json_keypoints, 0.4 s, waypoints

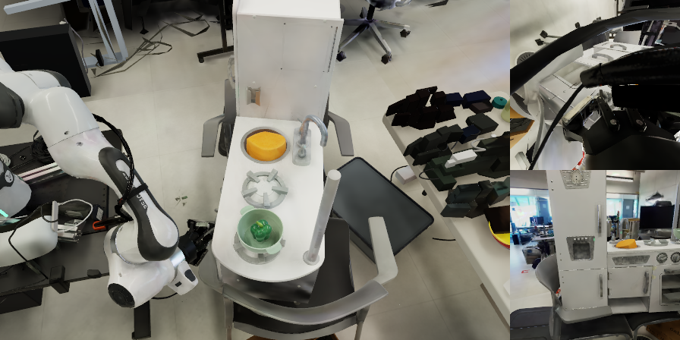R 640 -243 222, 56 66 -50, 13 53 84, 32. Camera 677 -799 1190, 10 61 -78, 99 -16 1
{"arm": {"points": [573.0, -321.7, 281.9, 637.1, -256.6, 199.9, 643.7, -229.1, 243.2]}}

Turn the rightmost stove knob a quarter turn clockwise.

{"arm": {"points": [529.1, -330.1, 298.5, 591.2, -266.4, 213.4, 599.0, -236.8, 259.1]}}
